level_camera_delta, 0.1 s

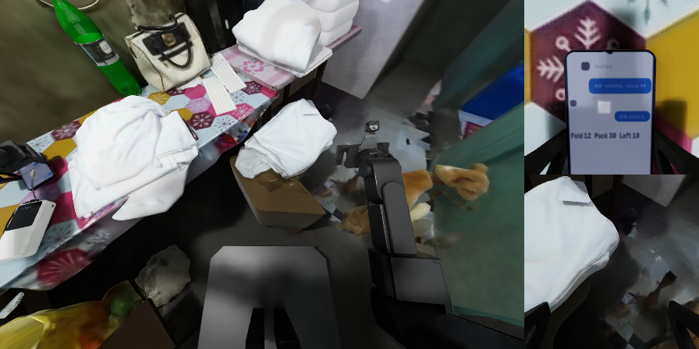R 313 428 346, 12 53 84, 99 -14 -5, 99. L -737 423 262, -26 94 23, 64 -1 77, 71. Base. Camera 440, -1 87 49, 100 1 0

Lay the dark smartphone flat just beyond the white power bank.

R500500500500500500500 L500502498499500500478 B500500500
